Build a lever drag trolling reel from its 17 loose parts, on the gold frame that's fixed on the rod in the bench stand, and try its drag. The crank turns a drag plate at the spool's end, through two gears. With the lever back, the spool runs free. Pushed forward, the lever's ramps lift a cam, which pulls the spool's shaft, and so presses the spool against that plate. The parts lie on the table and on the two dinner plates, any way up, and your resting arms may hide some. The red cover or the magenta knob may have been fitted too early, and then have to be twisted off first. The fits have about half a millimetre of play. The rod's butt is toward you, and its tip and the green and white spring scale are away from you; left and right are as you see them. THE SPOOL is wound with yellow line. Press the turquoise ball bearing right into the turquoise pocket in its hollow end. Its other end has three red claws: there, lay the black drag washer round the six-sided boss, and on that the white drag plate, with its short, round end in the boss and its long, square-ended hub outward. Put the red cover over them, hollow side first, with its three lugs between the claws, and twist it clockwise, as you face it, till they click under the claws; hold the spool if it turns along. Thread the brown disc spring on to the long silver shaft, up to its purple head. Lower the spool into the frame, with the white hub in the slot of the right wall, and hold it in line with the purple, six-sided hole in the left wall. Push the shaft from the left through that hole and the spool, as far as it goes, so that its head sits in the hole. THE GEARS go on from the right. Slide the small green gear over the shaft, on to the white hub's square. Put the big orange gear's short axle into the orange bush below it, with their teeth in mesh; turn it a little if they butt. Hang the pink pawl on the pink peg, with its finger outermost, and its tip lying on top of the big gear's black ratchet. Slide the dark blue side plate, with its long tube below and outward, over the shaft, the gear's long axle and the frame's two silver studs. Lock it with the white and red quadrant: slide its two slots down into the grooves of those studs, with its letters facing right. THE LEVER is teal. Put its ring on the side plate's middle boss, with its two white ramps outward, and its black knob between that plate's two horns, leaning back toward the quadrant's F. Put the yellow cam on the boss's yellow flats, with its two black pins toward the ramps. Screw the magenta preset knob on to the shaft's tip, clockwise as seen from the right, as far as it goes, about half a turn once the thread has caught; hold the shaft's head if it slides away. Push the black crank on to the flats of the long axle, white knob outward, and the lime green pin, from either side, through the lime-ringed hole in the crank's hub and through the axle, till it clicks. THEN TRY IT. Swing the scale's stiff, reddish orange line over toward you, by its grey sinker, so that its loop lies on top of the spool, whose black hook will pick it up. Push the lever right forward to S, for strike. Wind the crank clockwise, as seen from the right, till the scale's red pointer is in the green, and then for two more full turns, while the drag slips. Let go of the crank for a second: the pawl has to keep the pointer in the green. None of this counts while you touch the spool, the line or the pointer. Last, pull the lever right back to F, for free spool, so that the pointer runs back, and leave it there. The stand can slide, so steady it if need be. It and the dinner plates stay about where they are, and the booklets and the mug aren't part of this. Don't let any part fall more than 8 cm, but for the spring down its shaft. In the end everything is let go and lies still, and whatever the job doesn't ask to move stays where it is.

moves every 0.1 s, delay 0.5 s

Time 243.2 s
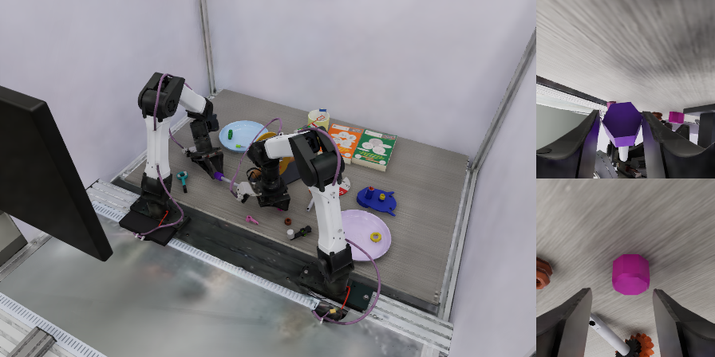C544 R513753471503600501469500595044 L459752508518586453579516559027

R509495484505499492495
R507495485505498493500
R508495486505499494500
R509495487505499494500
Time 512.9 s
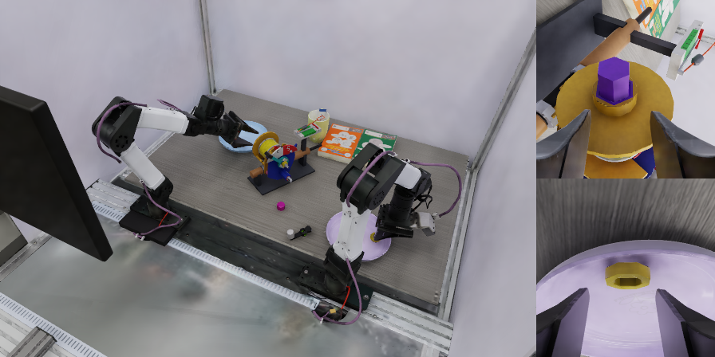C544 R588755441502600501473501404048 L493714525570553548547415525040

R498507495
R498506496
R500503498
hold
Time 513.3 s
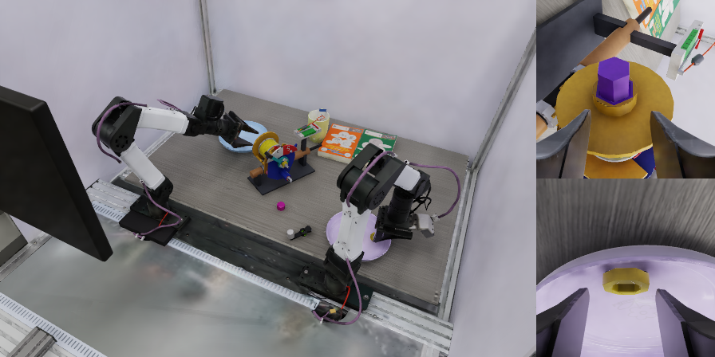C544 R588755441502600502473502404048 L493714525570553548547415525040

hold
hold
R499500499499500501460
R499500499499500501460
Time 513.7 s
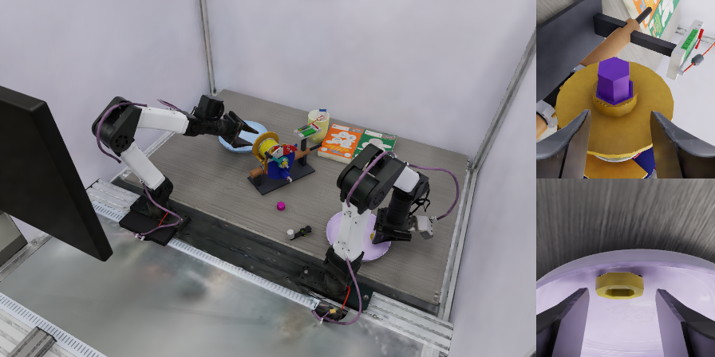C544 R587757440502600501474501403048 L493714525570553548547415525040

R499500499499500501463
R499500500499500501469
R499500500499500500469
R499499500499500500469
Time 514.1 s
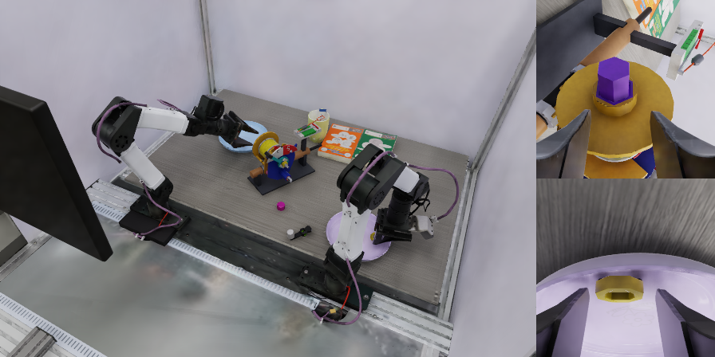C544 R588757440503600501475501403038 L493714525570553548547415525040

R499500500
hold
hold
hold
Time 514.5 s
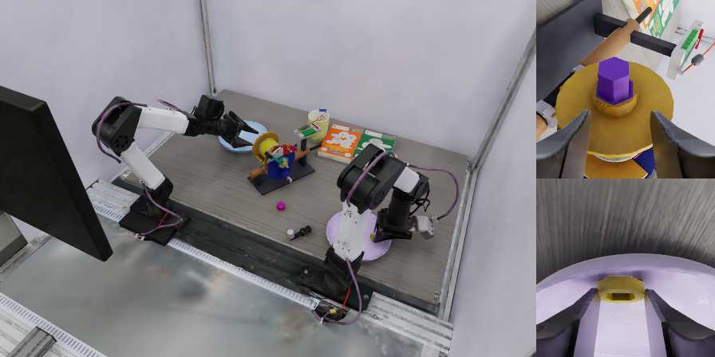C544 R588757440503600500475501403032 L493714525570553548547415525040

R499485502501498499490
R498471504503496499490
R493465510507490495490
R490463517513485491490
R483469520516480489490
R479478519517479490490
R475487517516478491490
R476490520517477491490
R478488524519477490490
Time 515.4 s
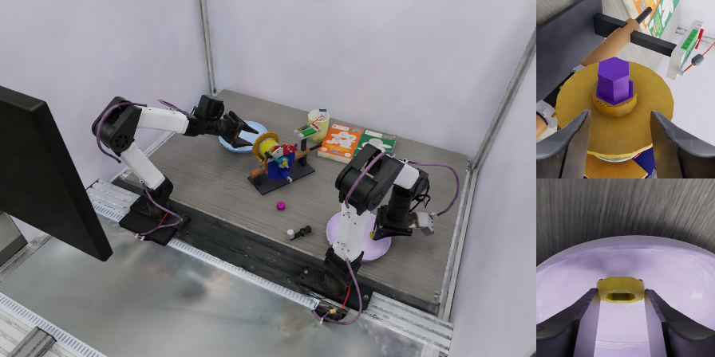C544 R587751441506600502481503402032 L493714525570553548547415525040

R480486527521477490490
R481486527521477490490
R480485528521476490490
R480485528521476489490
